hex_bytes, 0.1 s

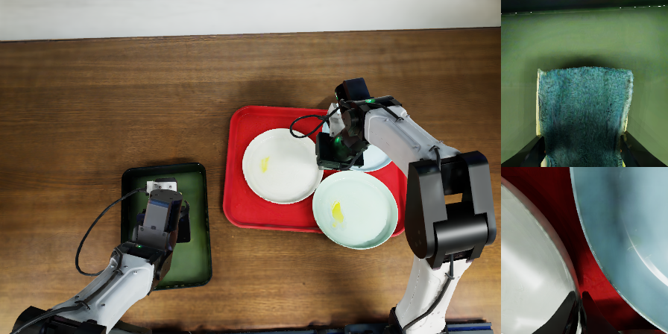R 167 872 346, -27 96 -2, 96 27 -3, 4. L -174 876 233, -7 81 58, 100 3 8, 39. Camera 898, 0 93 36, 100 0 0

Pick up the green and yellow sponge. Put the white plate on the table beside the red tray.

800800800800800800FFF8587FF792800800800B09
